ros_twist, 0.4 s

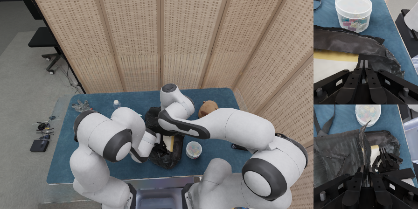R 345 -70 245, -8 -5 -100, -95 31 6, 7. L 252 -63 44, -15 -69 -71, -99 8 12, 1. Camera -115 -6 1145, 57 1 -82, 0 -100 -2

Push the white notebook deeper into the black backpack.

right_twist: {linear: {x: 0.000, y: 0.000, z: 0.000}, angular: {x: 0.00, y: 0.00, z: 0.00}}
right_gripper: {position: 0.000}
left_twist: {linear: {x: 0.027, y: -0.005, z: -0.001}, angular: {x: -0.01, y: -0.04, z: 0.01}}
left_gripper: {position: 0.000}
